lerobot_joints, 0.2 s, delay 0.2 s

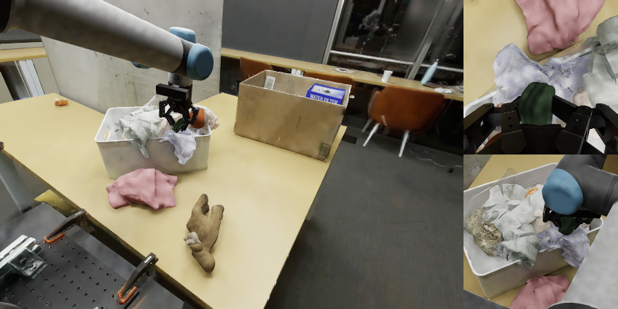R joints -185 -68 89 -107 -85 152, 624 101 189, -4 9 -99, -38 92 10, 28. Camera 94 -417 549, 73 41 -54, 53 -85 7
{"j1.pos": -185.1, "j2.pos": -68.1, "j3.pos": 88.5, "j4.pos": -107.4, "j5.pos": -84.8, "j6.pos": 152.4, "grip.pos": 33}

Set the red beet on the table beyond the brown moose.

{"j1.pos": -186.7, "j2.pos": -72.0, "j3.pos": 90.2, "j4.pos": -105.0, "j5.pos": -84.8, "j6.pos": 150.8, "grip.pos": 0}
